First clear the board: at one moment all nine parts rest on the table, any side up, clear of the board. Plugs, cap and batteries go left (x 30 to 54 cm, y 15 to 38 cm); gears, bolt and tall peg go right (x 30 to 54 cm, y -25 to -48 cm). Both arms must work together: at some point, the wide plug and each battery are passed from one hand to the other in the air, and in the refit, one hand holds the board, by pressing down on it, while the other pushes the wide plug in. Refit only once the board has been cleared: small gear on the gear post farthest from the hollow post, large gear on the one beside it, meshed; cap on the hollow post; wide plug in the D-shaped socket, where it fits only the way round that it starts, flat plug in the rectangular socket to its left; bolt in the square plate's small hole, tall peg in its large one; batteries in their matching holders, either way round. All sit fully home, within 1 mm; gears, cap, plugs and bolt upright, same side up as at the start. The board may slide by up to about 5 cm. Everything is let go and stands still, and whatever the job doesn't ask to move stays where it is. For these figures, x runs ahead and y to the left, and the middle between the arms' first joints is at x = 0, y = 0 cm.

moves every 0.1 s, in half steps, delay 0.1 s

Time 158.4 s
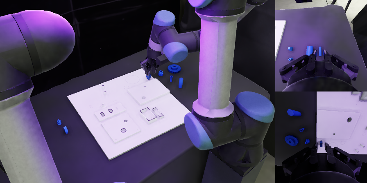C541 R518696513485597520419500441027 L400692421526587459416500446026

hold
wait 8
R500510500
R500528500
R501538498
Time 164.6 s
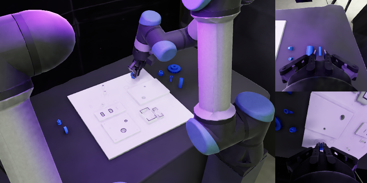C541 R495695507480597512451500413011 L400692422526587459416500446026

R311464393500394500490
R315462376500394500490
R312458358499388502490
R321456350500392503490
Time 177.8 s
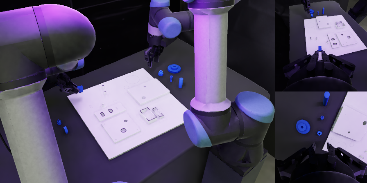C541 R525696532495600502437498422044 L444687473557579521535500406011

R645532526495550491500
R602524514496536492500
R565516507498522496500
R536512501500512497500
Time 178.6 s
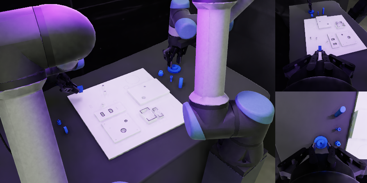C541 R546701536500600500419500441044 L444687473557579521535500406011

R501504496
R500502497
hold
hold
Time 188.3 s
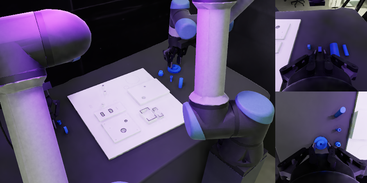C541 R547701536500600500419500441044 L424703436532579448415499447024

L499456504
L499456504
L498454506
L498454506
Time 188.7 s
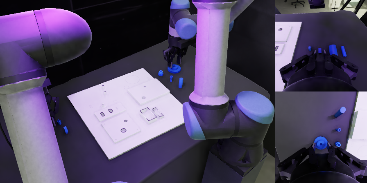C541 R547701536500600500419500441044 L424699436532579447415499447024

L498454506
L498454506
L498454506
L498462506
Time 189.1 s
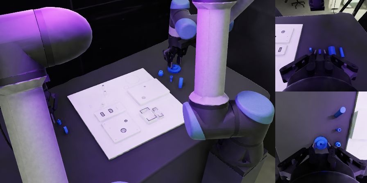C541 R547701536500600500419500441044 L424695436532579447415499447024

L498472506
L499480504
L499484504
L499488504
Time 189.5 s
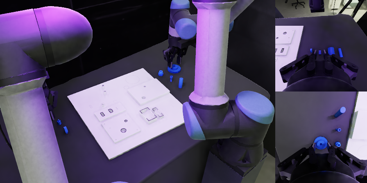C541 R547701536500600500419500441044 L424693436532579447415499447024

L498490506
L498490506
L499494504
L499496502
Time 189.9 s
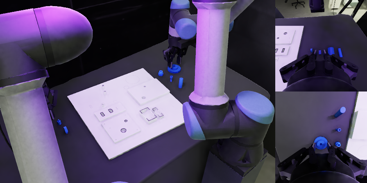C541 R547701536500600500419500441044 L424691437532579448415499447024

hold
hold
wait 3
L503516497505500504500
L508544491515500510500
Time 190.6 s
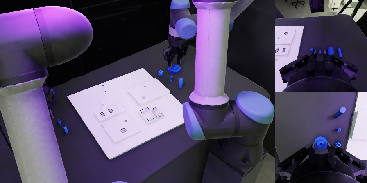C541 R547701536500600500419500441044 L424691437532580449415499447024

L512568482524500515500
L515572479526500516500
L512558482521500512500
L510538485514500509500
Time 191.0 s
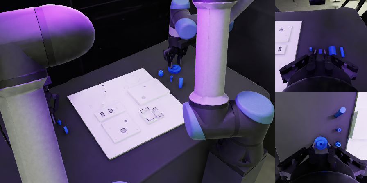C541 R547701536500600500419500441044 L425698435527586456416500446024

L506522489509500505500
L504510493
L503506497
L503502497
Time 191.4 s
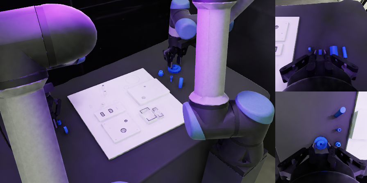C541 R547701536500600500419500441044 L426701434526588460416500446024

hold
hold
hold
hold
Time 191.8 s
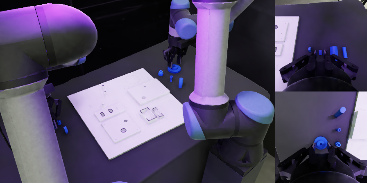C541 R547701536500600500419500441044 L426701434526588460416500446024

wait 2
R502506501
R502516501
R504520501
R504520501
R503514500
R502510501
R502506501
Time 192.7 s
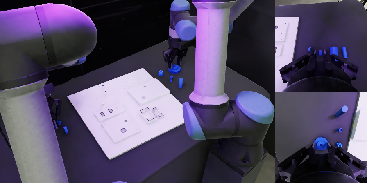C541 R547703536500600500419500441044 L426701434526588460416500446024

R502504501
R502504501
hold
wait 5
R498500499500500500460
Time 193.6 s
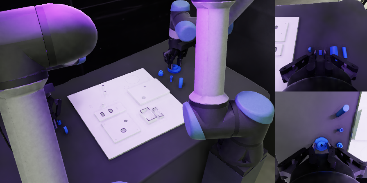C541 R547704536500600500419500441044 L426701434526588460416500446024

R498500499500500500460
R498500499500500500460
hold
R500498500500500500468
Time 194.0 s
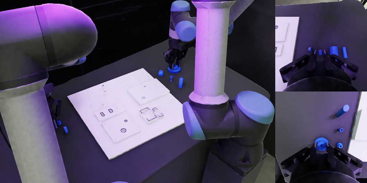C541 R547704536500600500419500441031 L426701434526588460416500446024

R498498499500500500469
R498498499500500500469
R498498499500500500469
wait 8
R502490501
R502480501
R502470501
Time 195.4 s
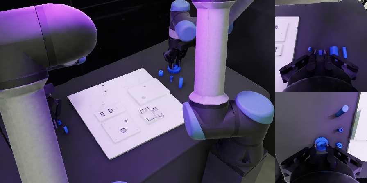C541 R547703536500600500419500441031 L426701434526588460416500446024

R502462501
R500458503
R500456503
R502466504
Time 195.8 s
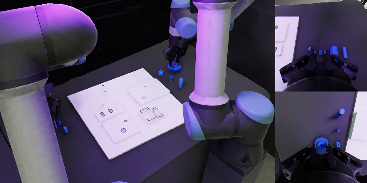C541 R547699535500600499419500441031 L426701434526588460416500446024

R501476506
R501486506
R501492506
R501494506
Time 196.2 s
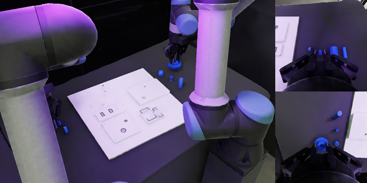C541 R547697535500600499419500441031 L426701434526588460416500446024

R501496506
R502496504
R500498503
hold
hold
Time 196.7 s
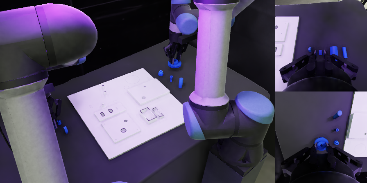C541 R547696536500600500419500441031 L426701434526588460416500446024

hold
R481500495
R429500483
R354498457
R269498421
R297500426
R250500388
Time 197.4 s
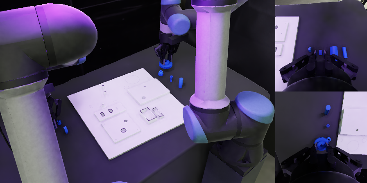C541 R529695531500600500419500442030 L426701434526588460416500446024

R312500407
R272500364
R328502392
R294502348
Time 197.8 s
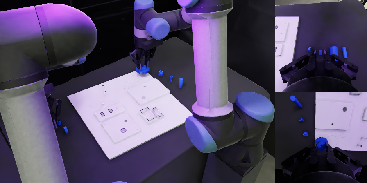C541 R503694519500600500419500442030 L426701434526588460416500446024

R284502319
R326502346
R337502340
R376504367
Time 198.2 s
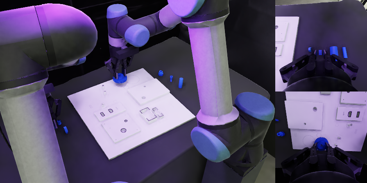C541 R480694500500600500419500442030 L426701434526588460416500446024

R417504403
R448506437
R474506463
R488506480
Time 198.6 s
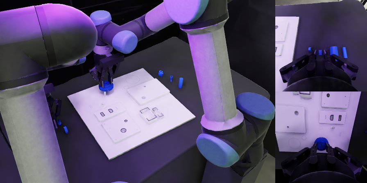C541 R470694490500600500419500442030 L426701434526588460416500446024

R495506488
R498506493
R498506496
R500504497
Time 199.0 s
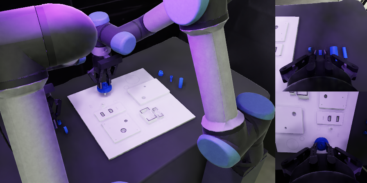C541 R469694488500600500419500442030 L426701434526588460416500446024

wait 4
R502502501
R502504501
R503506500
R503508500
R503510500
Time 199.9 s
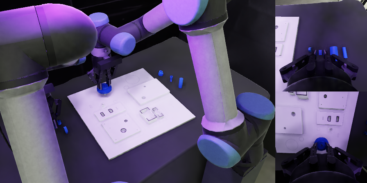C541 R469695488500600500419500441030 L426701434526588460416500446024

R503510500
R503510500
R503510500
R503508500
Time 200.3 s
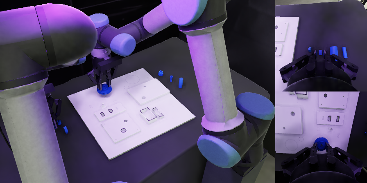C541 R469696488500600500419500441030 L426701434526588460416500446024

R503510500
R503510500
R503508500
R503508500
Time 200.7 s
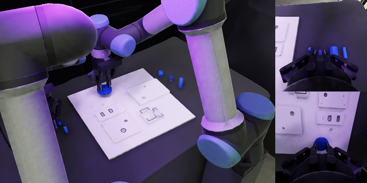C541 R469697488500600500419500441030 L426701434526588460416500446024

R503508500
R503508500
R503508500
R503508500
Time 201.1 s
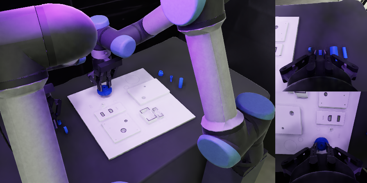C541 R469697488500600500419500441030 L426701434526588460416500446024

R503508500
R502506501
R502504501
hold
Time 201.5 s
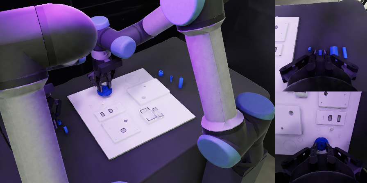C541 R470698488500600500419500441030 L426701434526588460416500446024

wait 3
R500504500
R498506499
R498506499
R498508499
R498508499
R500508500
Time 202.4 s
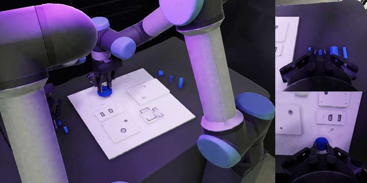C541 R470699488500600500419500441030 L426701434526588460416500446024

R500506500
R500506500
R500506497
R498508499
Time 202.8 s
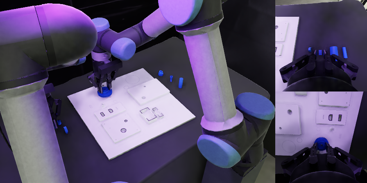C541 R470700488500600500419500441030 L426701434526588460416500446024

R498506499
R498508499
R500508500
R500508500
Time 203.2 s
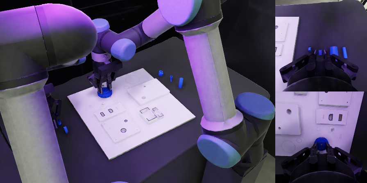C541 R470701488500600500419500441030 L426701434526588460416500446024

R500506500
R498506499
R500506497
R500506497
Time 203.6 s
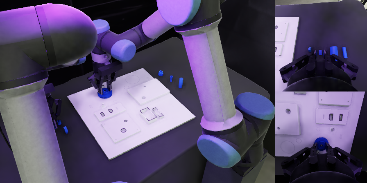C541 R470702488500600500419500441030 L426701434526588460416500446024

R500504500
hold
hold
hold
R498500499500500500514
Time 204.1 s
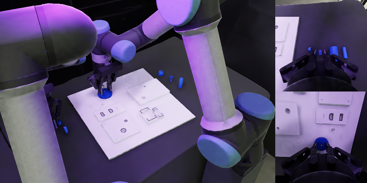C541 R470702488500600500419500441030 L426701434526588460416500446024

R498500499500500500509
R498494499500500500509
R500486500500500500509
R500480500500500500507
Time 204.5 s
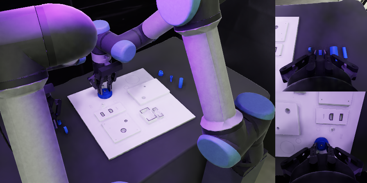C541 R470702488500600500419500441041 L426701434526588460416500446024

R500472500
R497466500500500500488
R497464500500500500488
R497470500500500500488
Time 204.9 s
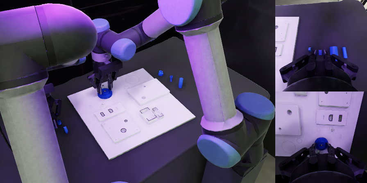C541 R470700488501600499419500441040 L426701434526588460416500446024

R497476500
R497482500
R496486502
R496490502
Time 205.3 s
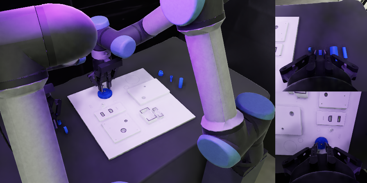C541 R470698488501600499419500442028 L426701434526588460416500446024

R497494500
hold
hold
hold
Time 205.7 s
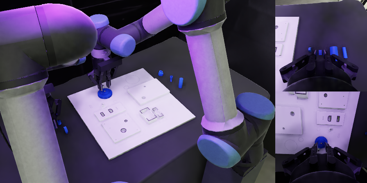C541 R469696488500600500419500442028 L426701434526588460416500446024

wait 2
R516504516
R555506556
R615508605
R684512654
R665510633
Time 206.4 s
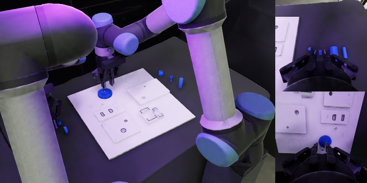C541 R477697496500600500419500441028 L426701434526588460416500446024

R709512649
R740514646
R698510612
R717512604
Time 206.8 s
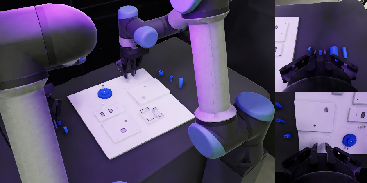C541 R502698514500600500419500441028 L426701434526588460416500446024

R706510584
R677510565
R628508543
R582506523
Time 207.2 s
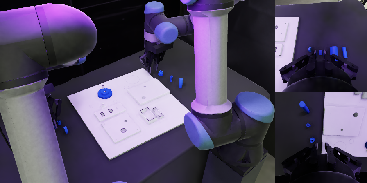C541 R525699524500600500419500441028 L426701434526588460416500446024

R545504511
R523502503
R512502502
R506500499
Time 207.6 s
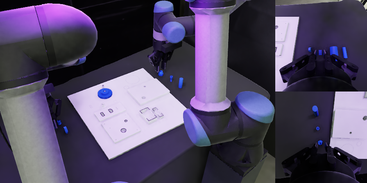C541 R530700525500600500419500441028 L426701434526588460416500446024

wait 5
R500508500
R502522501
R503528503
R503528503
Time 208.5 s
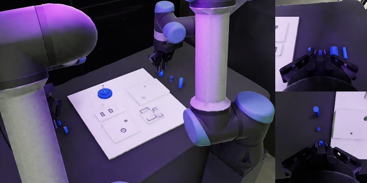C541 R530701525500600500419500441028 L426701434526588460416500446024

R502520501
R502514501
R500508500
R500506500
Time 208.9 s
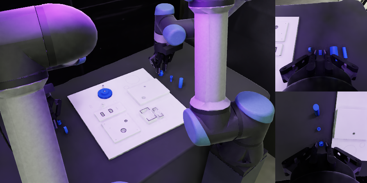C541 R531703526500600500419500441028 L426701434526588460416500446024

R500506500
R500504500
hold
hold
hold
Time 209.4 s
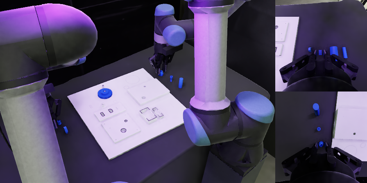C541 R531703526500600499419500441028 L426701434526588460416500446024

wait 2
R500500500502500501472
R500500500502500501472
R500500500502500501472
hold
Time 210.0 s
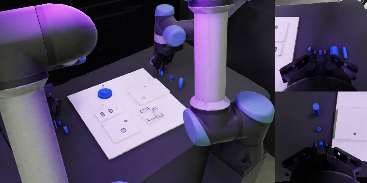C541 R531704526500600500419500441016 L426701434526588460416500446024

R499498502500500500484
R500498500500500500486
R500498500500500500486
R500498500500500500486
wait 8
R499492502
R499486502
R499480502
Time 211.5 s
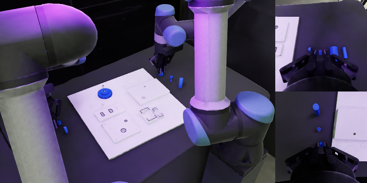C541 R531703525500600500419500441014 L426701434526588460416500446024

R499474502
R499480502
R500484500
R500490500
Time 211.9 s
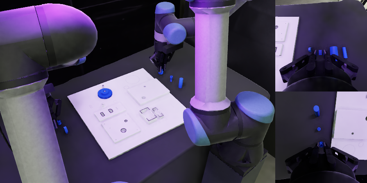C541 R531700526500600500419500441014 L426701434526588460416500446024

R500494500
hold
hold
hold
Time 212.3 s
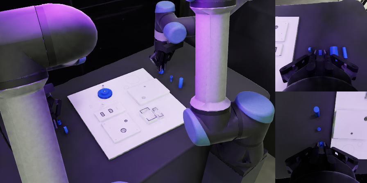C541 R531700526500600500419500441014 L426701434526588460416500446024

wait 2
R483500499
R435496491
R367492473
R290488446
R229484411
R273488420
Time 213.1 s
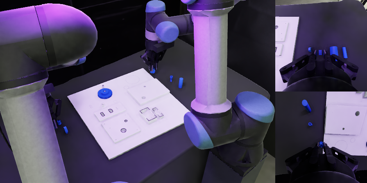C541 R513698522500600500419500442014 L426701434526588460416500446024

R254488390
R259488368
R310492390
R322492382
